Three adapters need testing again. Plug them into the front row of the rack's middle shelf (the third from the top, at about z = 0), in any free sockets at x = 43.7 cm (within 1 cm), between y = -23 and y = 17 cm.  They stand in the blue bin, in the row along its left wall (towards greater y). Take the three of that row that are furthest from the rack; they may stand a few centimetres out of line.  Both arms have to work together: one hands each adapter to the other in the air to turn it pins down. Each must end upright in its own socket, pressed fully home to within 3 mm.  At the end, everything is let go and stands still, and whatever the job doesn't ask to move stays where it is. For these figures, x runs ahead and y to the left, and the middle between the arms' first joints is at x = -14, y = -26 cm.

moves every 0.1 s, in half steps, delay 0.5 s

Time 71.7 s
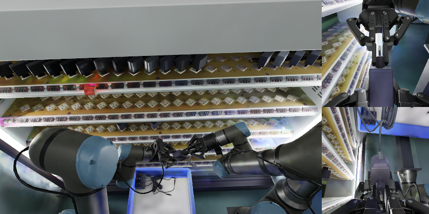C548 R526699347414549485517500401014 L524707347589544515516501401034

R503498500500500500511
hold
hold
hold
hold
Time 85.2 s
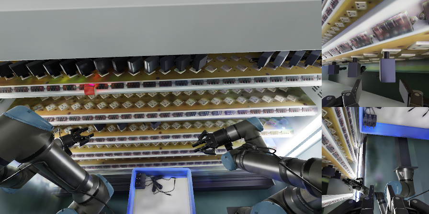C548 R538692350414549485517500401025 L384717396564534569427500568066

hold
hold
hold
hold
hold
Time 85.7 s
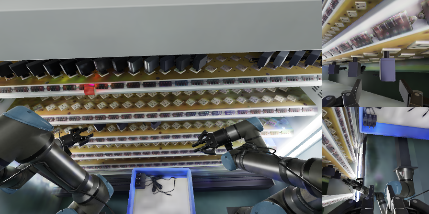C548 R538692350414549485517500401025 L384717396564534569427500568066

hold
hold
hold
hold
hold
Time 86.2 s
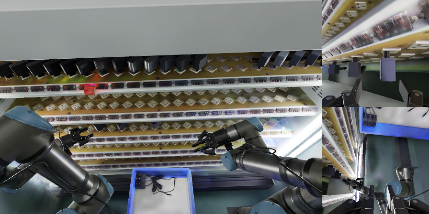C548 R538692350414549485517500401025 L384717395564534569427500568066

done
